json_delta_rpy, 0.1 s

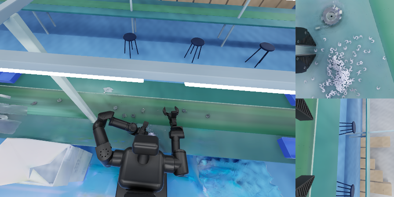R 587 -228 153, 95 14 -27, 15 -99 1, 108. L 254 21 25, 1 -1 -100, -29 -96 1, 17. Camera -81 -11 1339, 53 2 -85, 8 -100 3

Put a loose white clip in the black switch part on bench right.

{"left": {"position": {"x": 2.0, "y": -0.2, "z": -2.3}, "grip": 0.17}}
